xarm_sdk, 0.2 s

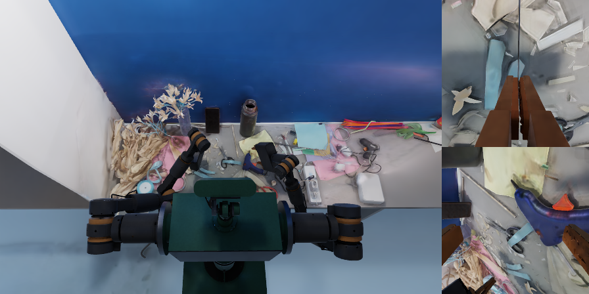R 418 -166 102, 49 41 -77, -68 -38 -63, 72. L 394 125 70, -1 0 -100, 97 -24 -1, 1. Camera -186 5 1266, 49 1 -87, 0 -100 -1
right.set_servo_cartesian([418.3, -166.0, 102.4, -140.6, 5.6, -56.5])
right.set_gripper_position(850)
left.set_servo_cartesian([393.6, 125.0, 69.9, -179.4, 0.1, 76.3])
left.set_gripper_position(7)

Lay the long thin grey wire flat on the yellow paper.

right.set_servo_cartesian([414.8, -123.3, 100.6, -144.8, 12.3, -59.6])
left.set_gripper_position(0)
